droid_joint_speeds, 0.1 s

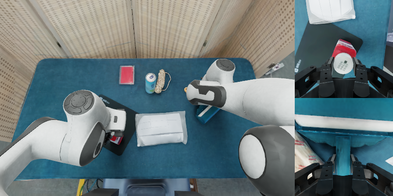R joints -4 29 1 -122 -1 151 87, 569 -283 34, 0 -1 -100, -71 70 0, 26. L joints -6 -25 -9 -162 -6 137 35, 342 162 189, 0 -1 -100, -100 0 0, 37. Camera 209 5 860, 40 1 -92, 3 -100 0

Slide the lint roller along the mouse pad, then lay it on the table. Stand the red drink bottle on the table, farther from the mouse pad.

[-0.01, 0.00, 0.01, 0.00, -0.01, 0.00, 0.00, 1.00, 0.02, -0.04, -0.05, 0.04, 0.06, -0.09, -0.07, 1.00]
